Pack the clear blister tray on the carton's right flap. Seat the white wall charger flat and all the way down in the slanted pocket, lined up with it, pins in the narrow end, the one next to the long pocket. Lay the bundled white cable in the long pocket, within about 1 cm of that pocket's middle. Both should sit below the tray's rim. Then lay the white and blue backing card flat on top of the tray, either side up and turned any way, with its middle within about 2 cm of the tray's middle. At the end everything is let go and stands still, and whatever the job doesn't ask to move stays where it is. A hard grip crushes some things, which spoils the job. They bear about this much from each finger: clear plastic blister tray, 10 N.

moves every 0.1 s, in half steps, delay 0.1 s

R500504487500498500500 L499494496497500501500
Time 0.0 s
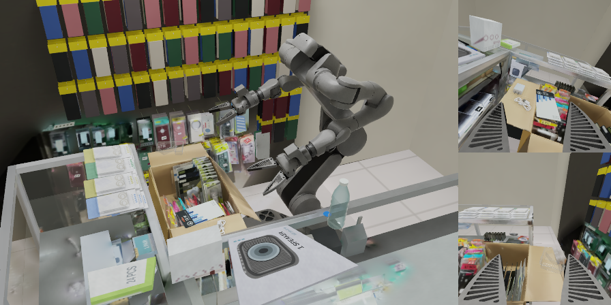C534 R480757708410535472469497595119e641714742 L529763583413539469457471586119e676711652

R501506475503494499500 L502490490
R499512449504488499500 L503478480491502501500e524492458
R496514428504484499500 L503468475489504502500e529488443
R497522403505478498492 L503456469484506503494
R497526384507474498492 L505450462482506504494
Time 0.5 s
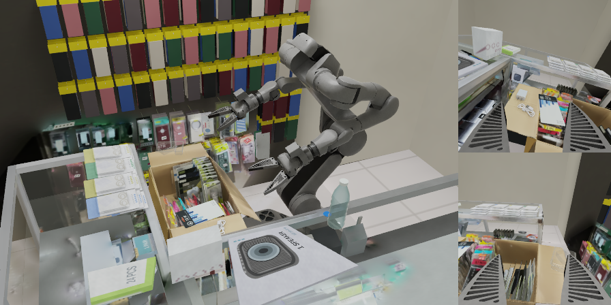C534 R481761693415537463458495591114e636721745 L531757577412535467458478588116e680709645

R495526373509472499492 L503440456481508506492e522484451
R494526368509470499500 L501432449479508505495e524482440
R493524368509470499493 L502438454479508505493
R491524367509470499495 L500442458481506506500
R491522367509470499492 L501454467483504505495
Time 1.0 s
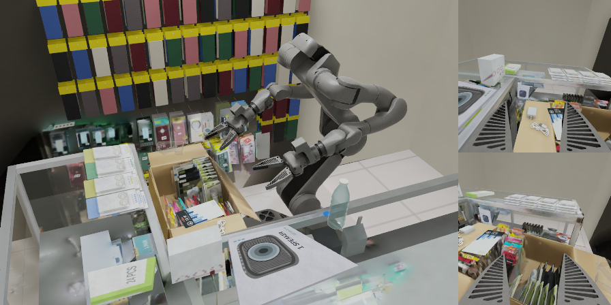C534 R482770658429544445436492577101e616741746 L532742564409526467464494593103e683706636

R490522369509470499495 L499462472488504504500e510488467
R491522371511470498493 L500472481492504504500e510484465
R493524372514472497495 L500484487494502500500
R495522373515472495492 L501494492
R498520372515470493495
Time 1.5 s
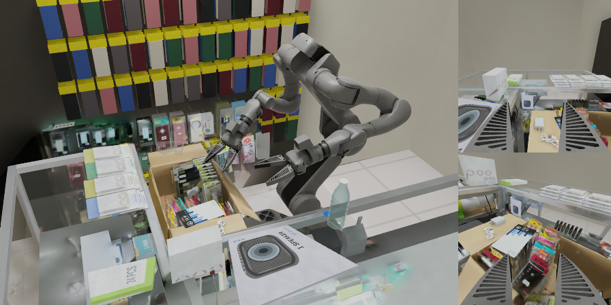C534 R484779624449554433417490555087e585757734 L533736559408522467466500594100e685704631

R503518369518470492493
R508518367519470490495
R508516367517470489492 Le505486485
R510516367517470489495 Le506484483
R513516371519472490493 L501502503
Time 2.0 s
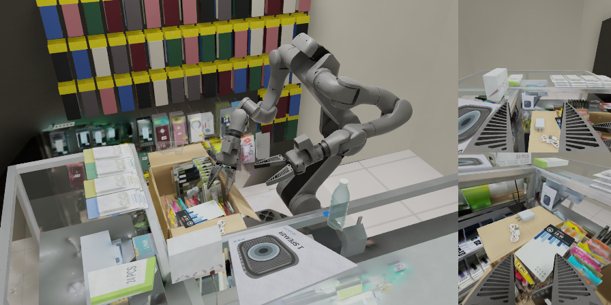C534 R488789592474569433405492529073e556755710 L532735559408522467466500594100e685704630

R520514369517472487495e429432374
R508510390513476492493
R506504407510480495500
R509502433506486494500 Le506484483
R509496452503488497500 Le507482481
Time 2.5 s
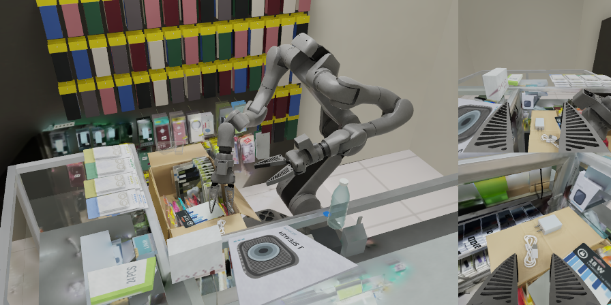C534 R493795567492579439401498510064e543743687 L532735559408522466466500594100e686702629

R507494475503494499500
R504494489
R504496495
hold
R503498499
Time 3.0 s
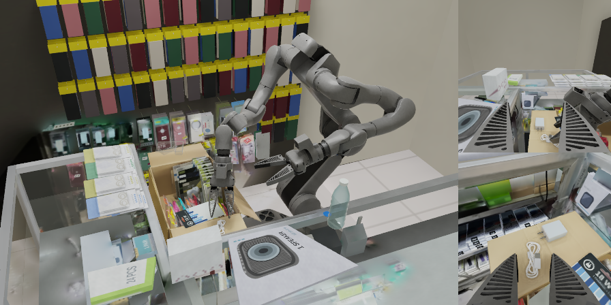C534 R493794564494580440400498508064e541738682 L532736559408522467466500594100e686701627

R503498499
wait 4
R503504499503498499500
R503508497507498498500
R500514494511500500500
R500518489513500500500
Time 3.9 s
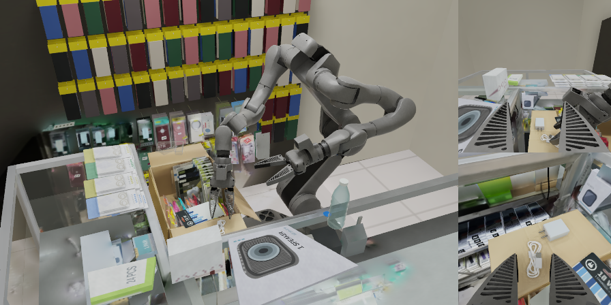C534 R494796563496582443400499507064e540735679 L532736559408522467466500594100e686701627

R498522487513500500495
R498524482513500500495
R498520482508498501493
R497512484
R495508490
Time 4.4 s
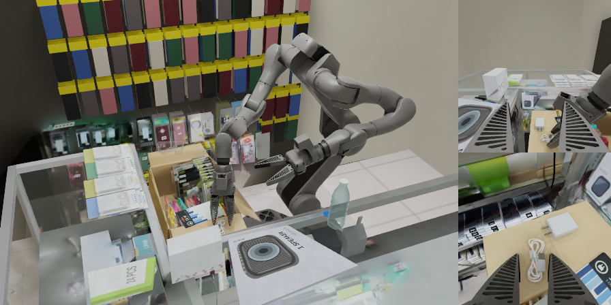C534 R494803561496587451400499506054e540727672 L532736559408522467466500594100e686701627

R496504492
R496500494499502502495e486496503
R496500494499502502495e483498507
R482500504501502503493
R486500503499500502493
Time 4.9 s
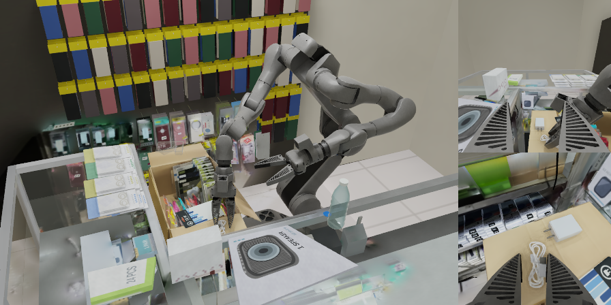C534 R495803559496587451400499506046e539726672 L532736559408522467466500594100e686701627

R493500502499500502493
R498500499500500500493
R499504502500500500493
R498500499500500500493
R498500499500500500493
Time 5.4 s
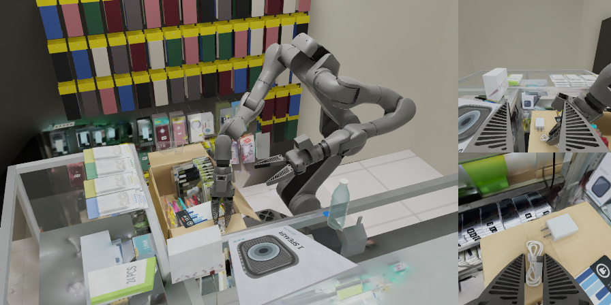C534 R494803559496587451400499506031e538726672 L532736559408522467466500594100e686701627

R499502502500500500493
R499500502500500500495
R500500500500500500495
R502502501500500500507
hold
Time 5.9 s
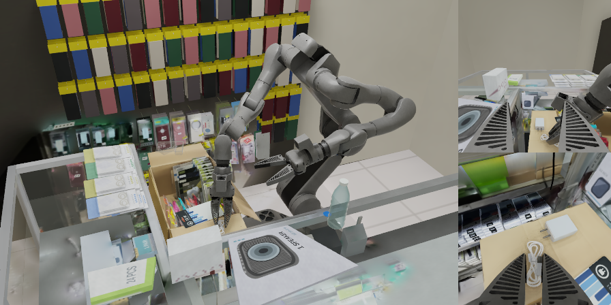C534 R493803559496587451400498506030e538726672 L532736559408522467466500594100e686701627

hold
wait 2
R497492503
R492484504
R485470512498500499500
R479458518496500501500
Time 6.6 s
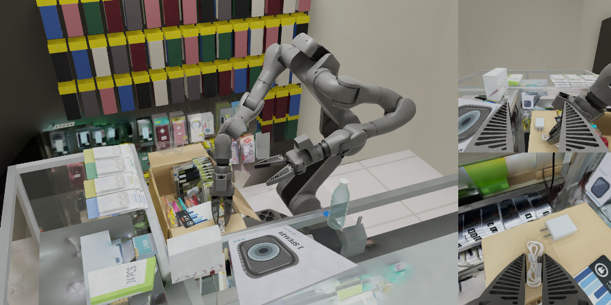C534 R493801561496587450400499506030e536728675 L532736559408522467466500594100e686700627

R467454539493500502500 Le503488486
R458456557493500502500 Le504486484
R450468584494500500500e440538585
R449474601494500500500e439536599
R438482618496500501500
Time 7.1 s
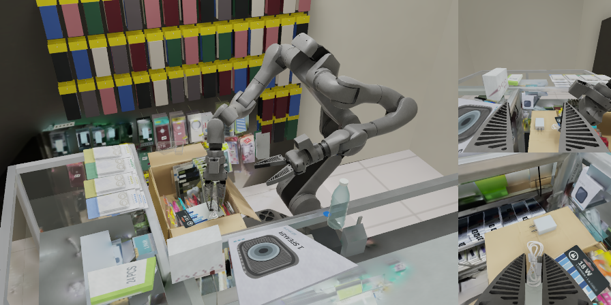C534 R484789576496583445400499505030e526734691 L532736559408522467466500594100e687699625

R440486625494498498500
R439488627494498500500 Le504486484
R441490628494500500500 Le504484482
R444490626494498500500
R446490625494498500500
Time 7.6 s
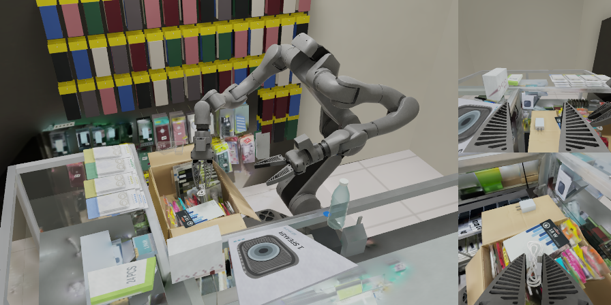C534 R470785606498580439400500504030e517739719 L532736559408522467466500594100e687698623

R446492625 L494510498
R450496627496498499500 L489518496
R452498627 L474530490499502497500e490528452
R456506629 L462542488e483542436
R459512630503498499500 L447560487501502496495
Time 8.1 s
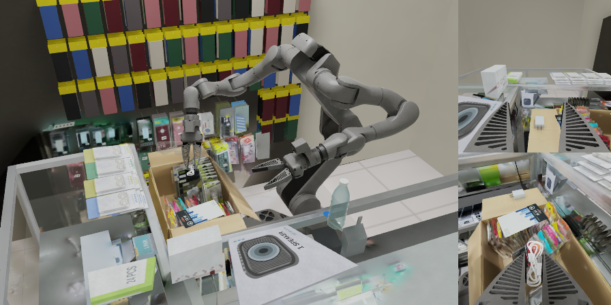C534 R456782637499577436400501503030e517737744 L528742558408524468466499594100e684704616

R463516631e505460593 L438572482500502494495
R465520632504498499500e505452591 L431576479498502493493
R454522639508498503500 L427578478500502494494
R462520635508498501500 L425578477499502496493
R463518631506500500500 L424578475498502495495
